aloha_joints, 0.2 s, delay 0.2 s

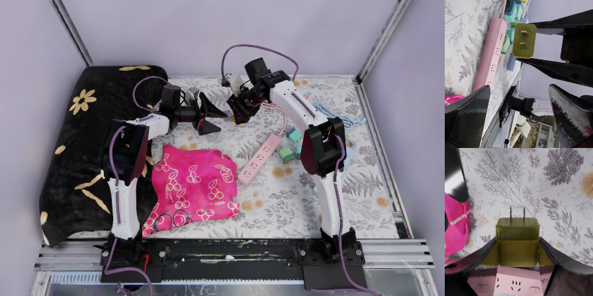R joints 24 131 121 -53 -24 -26, 453 -36 121, 21 54 -81, 85 -52 -12, 41. L joints -14 122 76 12 57 -65, 429 35 129, 24 -92 -32, 13 -29 95, 70. Camera -178 19 964, 51 1 -86, 0 -100 -1
[-0.243, 2.127, 1.328, 0.215, 0.991, -1.142, 0.81, 0.427, 2.291, 2.113, -0.927, -0.413, -0.452, 0.47]

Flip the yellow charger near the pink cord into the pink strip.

[-0.267, 2.128, 1.359, 0.260, 1.032, -1.174, 0.81, 0.379, 2.162, 1.944, -0.922, -0.585, -0.606, 0.31]
